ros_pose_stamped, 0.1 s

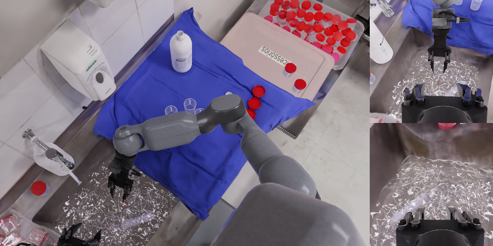R 452 56 221, -15 56 -82, 97 26 0, 44. L 405 171 463, 19 -50 -85, -94 -34 0, 68. Camera 148 26 1498, 21 -28 -94, -80 -60 0
right_pose: {position: {x: 0.4523, y: 0.0555, z: 0.2210}, orientation: {x: -0.580, y: -0.757, z: -0.183, w: 0.241}}
right_gripper: {position: 0.0437}
left_pose: {position: {x: 0.4050, y: 0.1713, z: 0.4628}, orientation: {x: 0.787, y: -0.551, z: 0.228, w: 0.157}}
left_gripper: {position: 0.0676}

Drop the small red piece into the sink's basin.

right_pose: {position: {x: 0.4523, y: 0.0556, z: 0.2327}, orientation: {x: -0.579, y: -0.757, z: -0.183, w: 0.241}}
right_gripper: {position: 0.0451}
left_pose: {position: {x: 0.4049, y: 0.1710, z: 0.4629}, orientation: {x: 0.786, y: -0.552, z: 0.229, w: 0.157}}
left_gripper: {position: 0.0685}
